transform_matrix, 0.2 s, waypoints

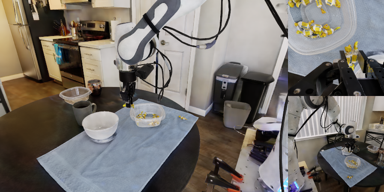R 610 18 132, 0 0 -100, -33 94 0, 25. Camera 130 571 502, 53 -74 -41, -82 -58 -1
matrix: -0.944 -0.330 0.001 0.610 -0.330 0.944 -0.003 0.018 0.000 -0.004 -1.000 0.132; gripper: 0.025

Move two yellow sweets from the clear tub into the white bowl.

matrix: -0.936 -0.352 -0.004 0.638 -0.352 0.936 0.001 0.062 0.004 0.002 -1.000 0.126; gripper: 0.000
